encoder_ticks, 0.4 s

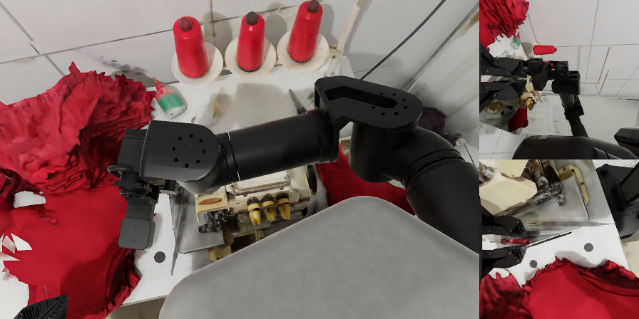R joints -71 0 93 -91 26 20 87, 337 149 115, 5 1 -100, 29 96 2, 13. L joints 72 5 53 -135 49 -12 -79, 148 291 324, 64 -76 -9, -77 -64 0, 0. Camera 148 31 856, 29 -6 -95, -19 -98 0
1241,2047,3112,1007,2342,2273,3041,13,2866,2103,2650,509,2600,1909,1150,0

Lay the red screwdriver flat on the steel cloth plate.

1242,2044,3113,1007,2339,2270,3039,28,2866,2103,2650,509,2600,1909,1150,0
